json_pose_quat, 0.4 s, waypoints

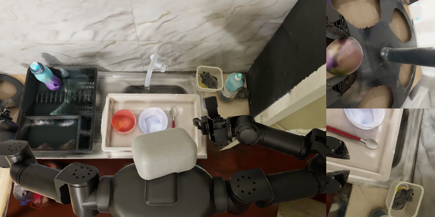R 322 -167 168, 45 16 -88, 25 -97 -4, 21. L 357 887 20, 32 65 -69, 90 -44 -1, 72. Camera 28 -10 1215, 31 1 -95, 1 -100 -1
{"right": {"position": [0.322, -0.167, 0.168], "rotation": [0.051, -0.962, -0.119, -0.242], "gripper": 0.021}, "left": {"position": [0.357, 0.887, 0.020], "rotation": [0.210, -0.782, -0.485, -0.332], "gripper": 0.072}}

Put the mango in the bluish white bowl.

{"right": {"position": [0.317, -0.194, 0.180], "rotation": [0.044, -0.955, -0.118, -0.269], "gripper": 0.023}, "left": {"position": [0.357, 0.887, 0.021], "gripper": 0.065}}
